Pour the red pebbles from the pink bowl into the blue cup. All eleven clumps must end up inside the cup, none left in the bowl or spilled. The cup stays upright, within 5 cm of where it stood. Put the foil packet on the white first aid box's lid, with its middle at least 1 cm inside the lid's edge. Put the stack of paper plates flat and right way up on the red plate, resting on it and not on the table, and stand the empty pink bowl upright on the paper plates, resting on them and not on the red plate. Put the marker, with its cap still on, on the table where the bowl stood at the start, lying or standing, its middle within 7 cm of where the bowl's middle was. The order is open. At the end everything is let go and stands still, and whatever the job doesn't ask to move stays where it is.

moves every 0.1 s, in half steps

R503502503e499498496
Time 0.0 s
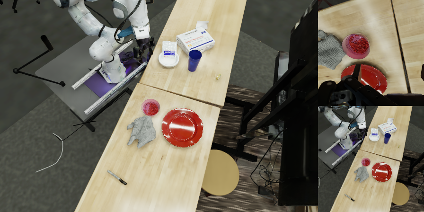C563 R485725438510596475559515579089e379680521

R512510508497496503500e496492484
R525522518495492509500e493484466
R542536530490486513500e492474443
R561548545483480517500e497464422
R578558559478474520500e504454403
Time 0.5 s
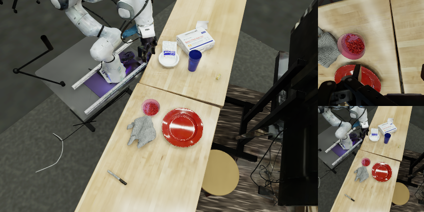C563 R490730444506596471551522583089e378678514

R591568578473468519500e516448390
R599574596468462517500e531446384
R602578619465456514500e546444384
R598582642462450509500e562446391
R590586664463442504500e575450401
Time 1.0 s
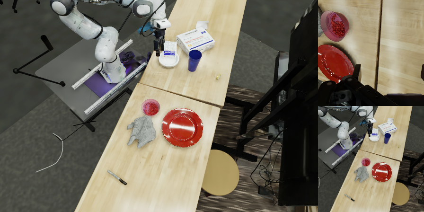C563 R506744466508588453524544587089e382669495

R576588683463438500500e585454416
R556588699465434494500e594458434
R536588708470432490500e597464452
R515588709476432488500e596470470
R493584703480434489500e590474488
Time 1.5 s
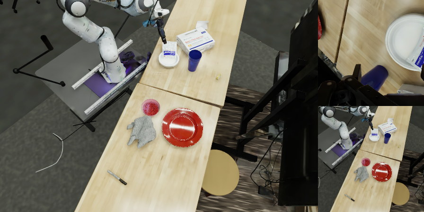C563 R513760505534577446488561578089e396663483

R476580688485438489500e582480501
R466572667487444490500e571484510
R461562639492452490500e560488515
R465550607495462493500e545492516
R476534570498474494500e531496513
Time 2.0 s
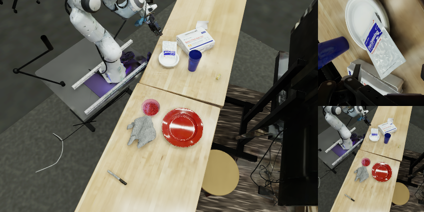C563 R505772533555571456467567566089e407660483

R491518538499484496500e519498510
R501508519499492498500
R506504509
R505502507
R505502507
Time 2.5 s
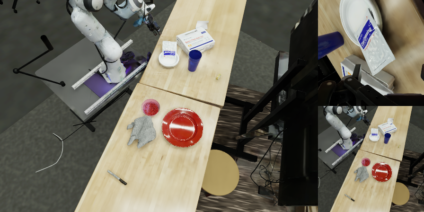C563 R504774536557570457464568564089e409660484

R505502507
R504502505
R503502503
hold
hold
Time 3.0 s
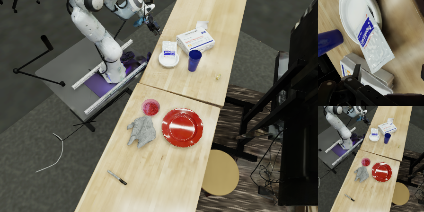C563 R504774536558570458464568564089e409660484

hold
hold
hold
hold
hold
hold
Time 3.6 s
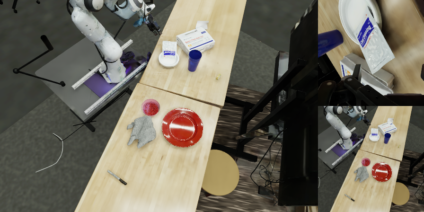C563 R505774536558570458464568564089e410660484

R513514495502500499471
R524528490502500499471
R534544482502500499460
R539558474501500502465
R536562471501502502474
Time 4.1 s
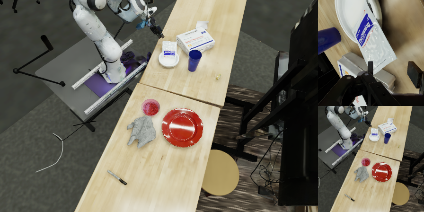C563 R510779535559570459465568565050e414660487

R532560472501502502484
R525554477501502502495
R522546480
R514530488
R510516494
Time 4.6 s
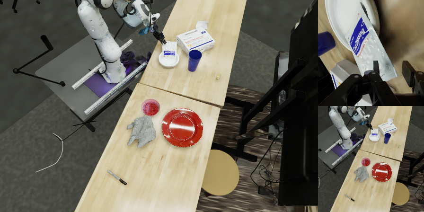C563 R513788531558570459464567565040e422660491

R507506497501500502460
R506500500500500500460
R506498500500500500463
R506498500500500500473
R506498500500500500482
